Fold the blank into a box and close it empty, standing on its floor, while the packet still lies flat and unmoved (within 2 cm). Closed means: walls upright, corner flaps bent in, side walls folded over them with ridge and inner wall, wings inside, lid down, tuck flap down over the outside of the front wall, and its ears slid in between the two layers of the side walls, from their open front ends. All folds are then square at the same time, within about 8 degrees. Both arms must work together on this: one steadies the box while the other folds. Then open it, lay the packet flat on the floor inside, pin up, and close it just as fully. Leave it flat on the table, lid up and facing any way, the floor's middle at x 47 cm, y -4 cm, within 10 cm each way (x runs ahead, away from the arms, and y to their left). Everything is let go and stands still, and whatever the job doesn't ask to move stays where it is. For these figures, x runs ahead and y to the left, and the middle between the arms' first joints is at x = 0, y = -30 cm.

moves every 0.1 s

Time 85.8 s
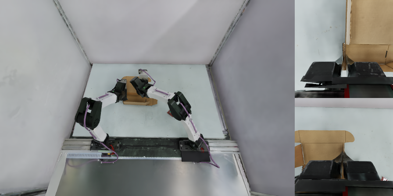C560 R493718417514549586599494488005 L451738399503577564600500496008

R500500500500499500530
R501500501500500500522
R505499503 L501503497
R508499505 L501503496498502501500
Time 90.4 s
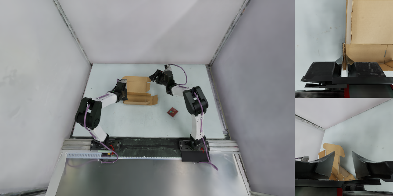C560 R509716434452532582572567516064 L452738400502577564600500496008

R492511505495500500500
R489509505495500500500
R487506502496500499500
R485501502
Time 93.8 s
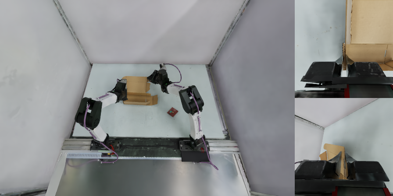C560 R500719435452537579572568511011 L451738400502577564600500496008

R500500500500500500493
R500501499500499500494
R500500499500500500495
hold
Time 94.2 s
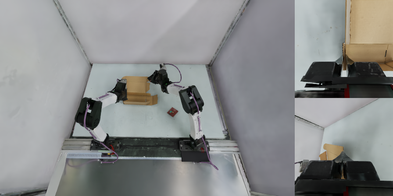C560 R500719435452537580572568511001 L451738400502577564600501496008

hold
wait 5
R499499499499503489500
R497498499498506478500
R495496499498509468500
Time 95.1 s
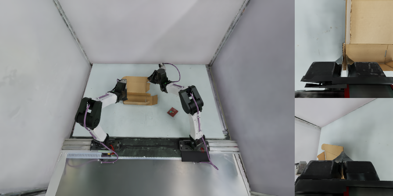C560 R500718435458543580579561508001 L451738400501577564600501496008

R495495498498511463500
R498501497498513461500
R502507497497514460500 L503500500
R504509497496515460500 L503500499
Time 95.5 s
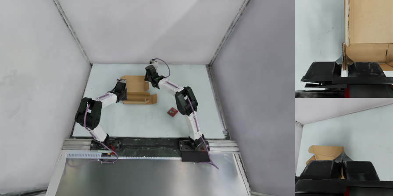C560 R496715436483553583595530501001 L450738400500576565600502498008

R504508496496515459500 L503500499
R507507495497512470500 L503500499
R510506493498508481500 L504500499
R512504492498505490500 L504500499
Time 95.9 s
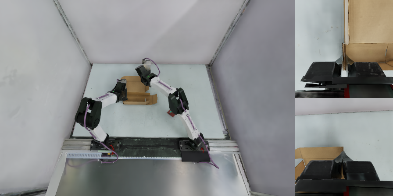C560 R495717436505556583600503492001 L451738399502577564600501496008

R509501495498503495500
R506499496499502496500
R504499497499502497500
R503499497 L498499501
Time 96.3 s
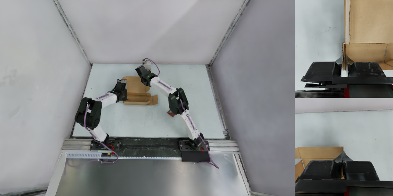C560 R497717435508557582600501490001 L452738399504577564600500495008

R501499498 L497499501
L496499501
L497499501
L497499501
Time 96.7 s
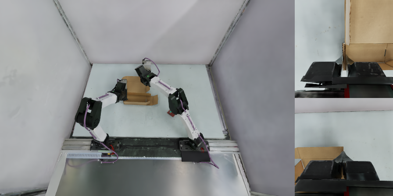C560 R497716434509557582599499489001 L452738399504577564600499494008

R500502501 L497499501
R499502501 L497499501
L497499501
L498499501
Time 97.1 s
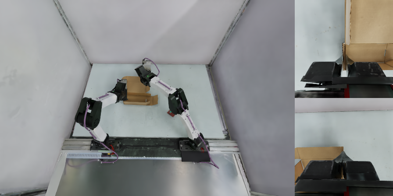C560 R497717435510557582599499489001 L452738399504577564600500495008

L498500501
L498500501
L498500501
hold
